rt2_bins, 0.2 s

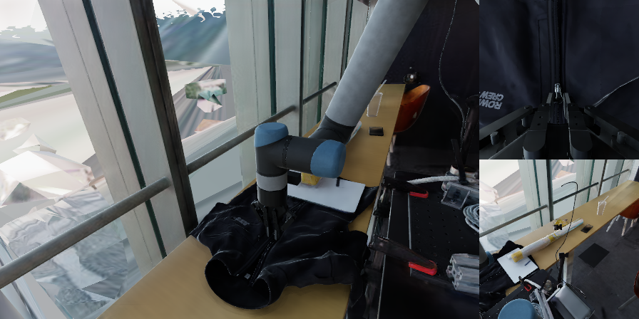R 514 136 50, 0 0 -100, -100 -1 0, 15. Camera 265 581 510, 56 -72 -42, -81 -58 -9

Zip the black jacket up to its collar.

0 128 137 129 128 128 128 254
